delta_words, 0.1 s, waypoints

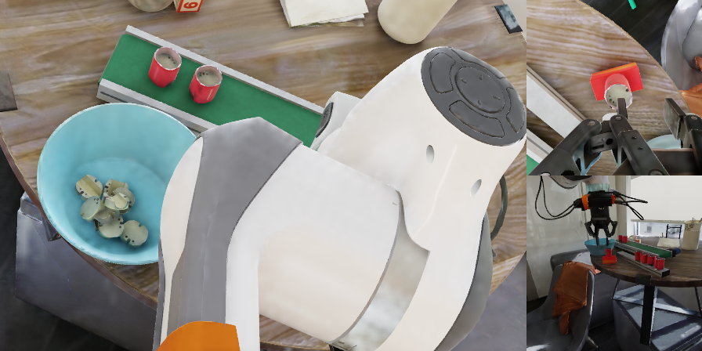R 205 621 224, -1 100 1, -84 0 -54, 42. Camera 711, 28 85 45, 95 -31 0

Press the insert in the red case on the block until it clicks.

R right 1 up 1 near 4 tipnear 1 tipright 1 close 1
